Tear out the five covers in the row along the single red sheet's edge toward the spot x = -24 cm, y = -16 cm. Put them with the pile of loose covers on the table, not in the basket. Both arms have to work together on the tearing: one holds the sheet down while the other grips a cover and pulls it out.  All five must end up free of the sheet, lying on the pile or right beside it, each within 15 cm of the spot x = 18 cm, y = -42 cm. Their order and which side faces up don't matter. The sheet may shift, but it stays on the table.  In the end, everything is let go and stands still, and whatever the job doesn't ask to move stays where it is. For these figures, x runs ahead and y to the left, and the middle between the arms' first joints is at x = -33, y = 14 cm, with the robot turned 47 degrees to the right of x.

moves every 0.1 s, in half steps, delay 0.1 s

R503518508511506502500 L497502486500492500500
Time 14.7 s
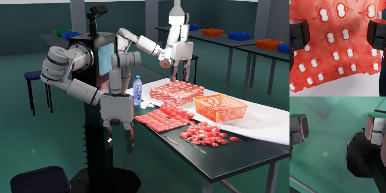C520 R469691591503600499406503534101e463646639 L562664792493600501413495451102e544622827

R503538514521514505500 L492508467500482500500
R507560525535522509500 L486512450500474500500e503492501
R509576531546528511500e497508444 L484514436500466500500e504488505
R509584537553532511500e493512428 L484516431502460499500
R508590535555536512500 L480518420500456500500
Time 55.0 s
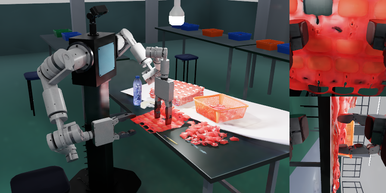C520 R481712707584500554500400499101e396673575 L530709715498600501553502415102e525644781

R488504521
R496500506e510502505
Re511500502
hold
hold
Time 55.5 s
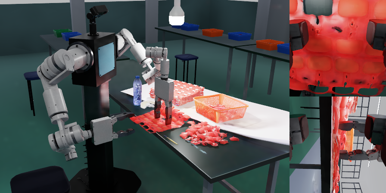C520 R479712711584500554500400500101e397676579 L530709715498600501553502415102e525644781

hold
R508502506500500500460
R516502509501500502460
R525500517501500502491
R533500520500500500480
R533498522499500498517e538506523
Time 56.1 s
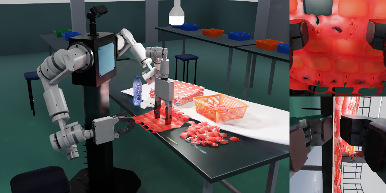C520 R483713714584501555501400500043e399676581 L530709715498600501553502415102e525644781

R531498521e540506522
R524498519
R517498513
R511498507500500500477
R506500506500500500475
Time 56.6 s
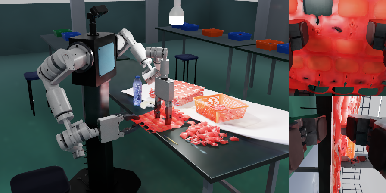C520 R488713717584501554500400501033e405677584 L530709715498600501553502415102e525644781

R503502503500500500494e518500508
Re519498506
R501498502
hold
R498496501
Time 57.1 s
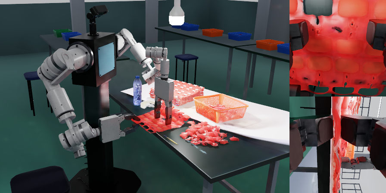C520 R490713718584500554500400501016e407677585 L530709714498600501553502415102e525644781

R497492499
R495490498
R492488494
R486488490
R483486487
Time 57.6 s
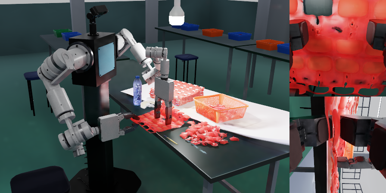C520 R488710717584500554500400500016e406676583 L530709714498600501553502415102e525644781

R478484485
R472482482
R472480480
R474480482
R483482487
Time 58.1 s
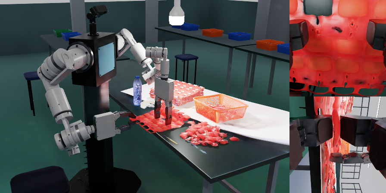C520 R482705713584500554500400500016e403675579 L530709714498600501553502415102e525644781

R491484493
R497490497
hold
hold
hold
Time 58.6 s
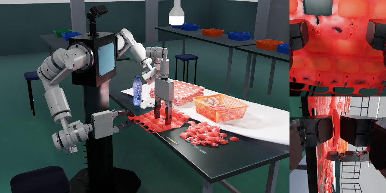C520 R480703712584500554500400500016e402673577 L530709714498600501553502415102e525644781

R510498481506502504500
R521496465511504507500
R537494442518506508500
R548494426523506511500
R558492412524506513500
R561492404526508514500
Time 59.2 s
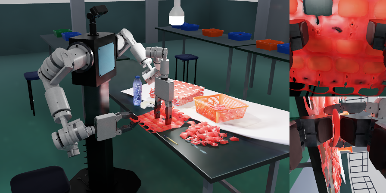C520 R489702699586499551508402484016e404667570 L530709714498600501553502415102e525644781

R564490401527508516500
R563490401527508516500
R570488403528510513500
R572490409528510513500
R578490415526510514500
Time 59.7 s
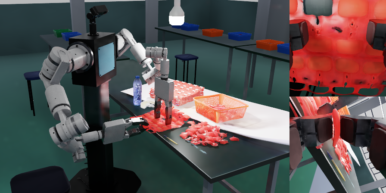C520 R505699674590499544520412457016e406655558 L530709714498600501553502415102e525644781

R586490419528512513500e493468475
R594488430528512513500e493482486
R598488435528514513500
R603486444528514513500
R605488454528514513500
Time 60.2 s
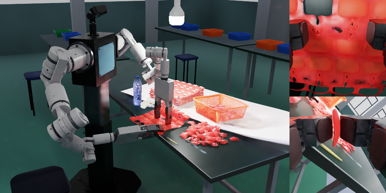C520 R531699653594503533526432432016e409649554 L530709714498600501553502415102e525644781

R607486460526514512500e529502511
R608490464526514512500e533504514
R611494471519514512500
R611498484511514513500
R609502497505514513500
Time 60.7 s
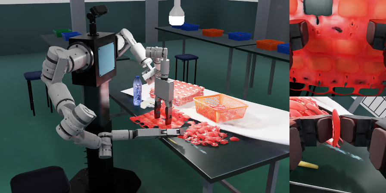C520 R557698645597509522523448418016e418649557 L530709714498600501553502415102e525644781

R608508506501512515500
R594508513500508511500e581488541
R579506514500506506500e572486540
R560504515
R543506514
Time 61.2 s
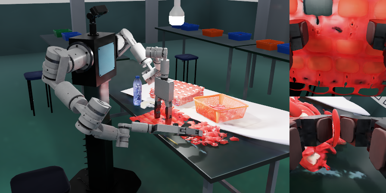C520 R583700646597518512520451415016e436648567 L530709714498600501553502415102e525644781

R522506507
R506500504
hold
hold
R500500500500500500522
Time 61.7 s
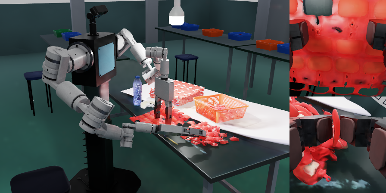C520 R586700646598518512520451415016e439648570 L530709714498600501553502415102e525644781

R500502500500500500522
R500502500500500500508
hold
R480494505
R461488510
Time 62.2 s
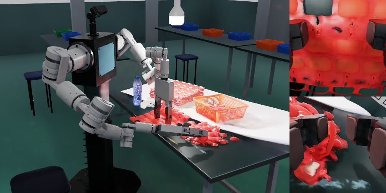C520 R585700647597518513520451415037e438648569 L530709714498600501553502415102e525644781

R449488512501498497500
R444490505501496496500
R428492494502494493500
R414492484502490489500
R391498479495486485500
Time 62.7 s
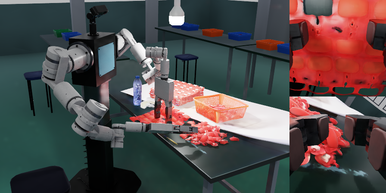C520 R568695648598511518521451415037e428648562 L530709714498600501553502415102e525644781

R374502481487484481500
R367510496474484482500
R367516509464484481500
R367520520460484482500
R366522524456484484500
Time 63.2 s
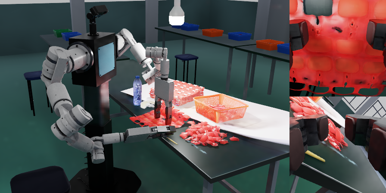C520 R537696649595501531523431432036e410647553 L530709714498600501553502415102e525644781

R370522527455482482500e419496480
R372520529455482480500e416496483
R398528536452486479500
R425532552454488478500
R438532577462486482540
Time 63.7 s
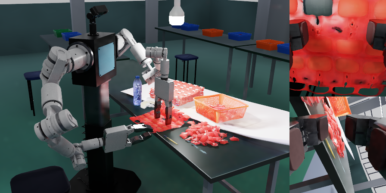C520 R506702658589500545515405471037e395647550 L530709714498600501553502415102e525644781

R441530595469484484540
R442524610481484488539
R439522620492486494524
R438518624494486496509
R438518624494486496500
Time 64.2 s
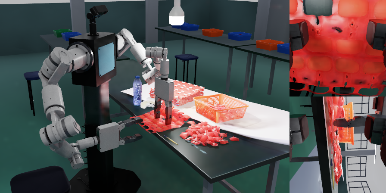C520 R491708685583500556505400493101e397658558 L530709714498600501553502415102e525644781

R439516621494486496500
R440516619494486496500e528546556
R449514601495488498500e528538549
R455510588497488497500
R467508563497492499500
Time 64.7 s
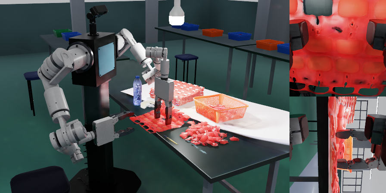C520 R477711713576500565500400499101e401669571 L530709714498600501553502415102e525644781

R476508547497494499500
R487502524
R496500508
hold
hold
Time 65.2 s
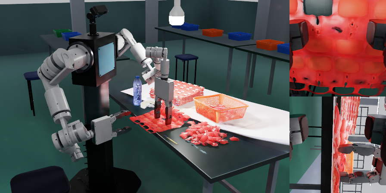C520 R473713721573501568500400501101e402673576 L530709715498600501553502415102e525644781

R508502504500502500460
R514500510500502500460
R522500520502502499493
R526500527502500499480
R527500529500500500516e531508523
R526498527e535506521
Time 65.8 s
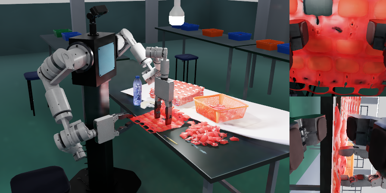C520 R478714726574501567500400500044e404675580 L530709715498600501553502415102e525644781

R519498523
R516498515
R510500509500500500476
R507500508500500500475
R504500505e517498505
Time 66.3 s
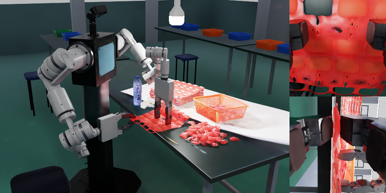C520 R482713730574500567500400500013e409676583 L530709714498600501554502416102e525644781

Re518496502
hold
hold
R497496499
R497494499
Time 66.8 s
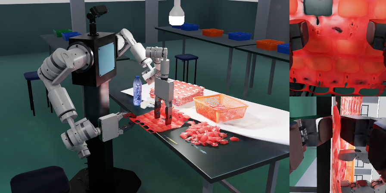C520 R483713730574500567501400500017e411675584 L530709714498600501553502415102e525644781

R496492495
R494488494
R490488489
R485486486
R478486480
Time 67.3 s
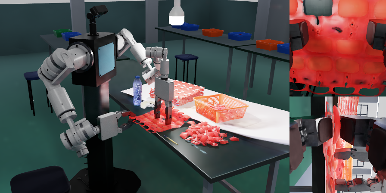C520 R481710729574500567500400500017e410674581 L530709714498600501553502415102e525644781

R475484477
R477482476e493484475
R477478478
R485480486
R492484490
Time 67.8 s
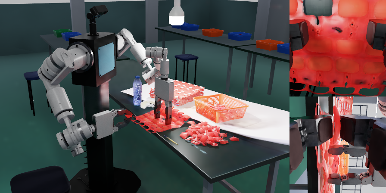C520 R475704724574500567500400500017e407672576 L530709714498600501553502415102e525644781

R496492495
hold
hold
hold
R510498481503502503500 L500488500
R523496462508504506500 L500476500
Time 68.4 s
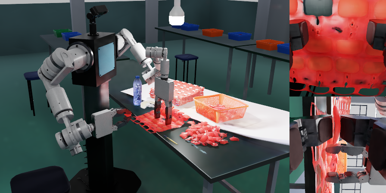C520 R474703722574500567501400499017e407669573 L529709715498600501553502415102e525644781

R540496439514508510500 L501468504
R551494422517512513500 L500464506
R559494409519514512500 L500458511
R563494401522514513500 L500454513
R564492399522514513500 L500452513e520468503
